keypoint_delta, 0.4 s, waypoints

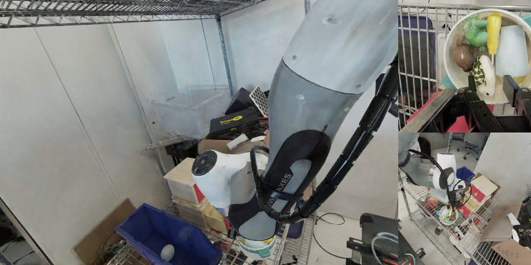R 19 541 469, 19 94 28, -48 33 -81, 40. Camera 615, -9 36 93, 97 25 0

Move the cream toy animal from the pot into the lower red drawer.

R498526511495499501499497509
